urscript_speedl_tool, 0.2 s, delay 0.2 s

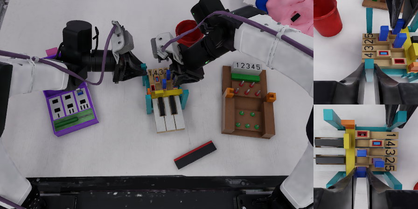R 56 593 332, -67 73 -10, -15 0 99, 14. L -34 607 373, 95 26 16, 16 -1 -99, 12. Camera 699, 1 92 40, 100 -1 0

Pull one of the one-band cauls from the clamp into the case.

speedl(in_tool([0.019, 0.002, -0.028, 0.00, 0.00, 0.00]), a=5) # right
rq_move(255) # right
speedl(in_tool([0.001, -0.004, 0.000, 0.04, 0.00, -0.03]), a=5) # left
rq_move(255) # left
